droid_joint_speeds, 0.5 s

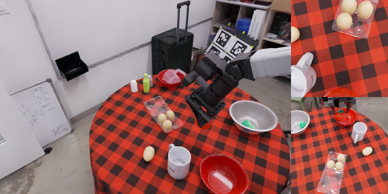R joints 6 111 84 -38 1 3, 421 41 201, 42 3 -91, 5 -100 -1, 54. Camera 196 496 699, 60 -50 -63, -67 -74 -5

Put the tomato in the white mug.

[0.25, 0.12, 0.24, -0.13, 0.03, 0.06, 0.35]
